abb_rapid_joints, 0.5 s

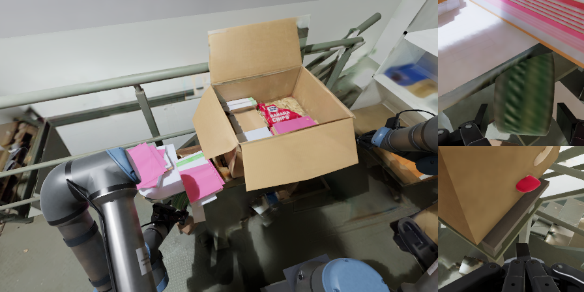R joints -143 -133 -95 -39 142 -87, 456 -781 100, 65 45 -61, 57 -82 -1, 0. L joints -84 -165 -140 82 59 25, 446 79 -46, 68 -44 -58, -55 -83 -1, 72. Camera 69 0 842, 58 -18 -80, -29 -96 0
T_ROB_R: MoveAbsJ [-143.0,-133.3,-95.3,-39.2,142.2,-87.5], vmax, fine, tool0;
T_ROB_R: g_MoveTo 0.0;
T_ROB_L: MoveAbsJ [-83.6,-164.5,-140.4,82.1,58.9,25.1], vmax, fine, tool0;
T_ROB_L: g_MoveTo 72.1;

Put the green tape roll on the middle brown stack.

T_ROB_R: g_MoveTo 0.3;
T_ROB_L: MoveAbsJ [-84.3,-164.6,-139.3,81.3,59.4,24.6], vmax, fine, tool0;
T_ROB_L: g_MoveTo 15.3;
